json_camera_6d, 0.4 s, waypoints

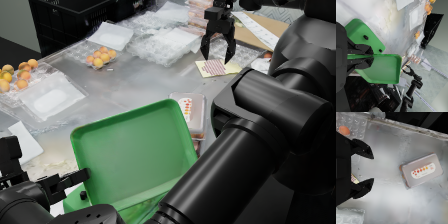R 178 -188 1414, -7 88 47, -89 -27 36, 68. L -195 144 910, 45 -16 88, 83 -30 -48, 4. Camera 878, 0 -80 -61
{"right": {"position": [0.178, -0.188, 1.414], "rotation": [-0.445, 0.392, -0.805, -0.893, -0.267, 0.363], "gripper": 0.068}, "left": {"position": [-0.195, 0.144, 0.910], "rotation": [-0.336, -0.942, 0.002, 0.828, -0.297, -0.476], "gripper": 0.004}}

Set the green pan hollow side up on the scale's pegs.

{"right": {"position": [0.178, -0.188, 1.414], "rotation": [-0.445, 0.391, -0.806, -0.893, -0.267, 0.363], "gripper": 0.069}, "left": {"position": [-0.223, 0.212, 0.899], "rotation": [-0.639, -0.657, 0.399, 0.638, -0.743, -0.202], "gripper": 0.000}}
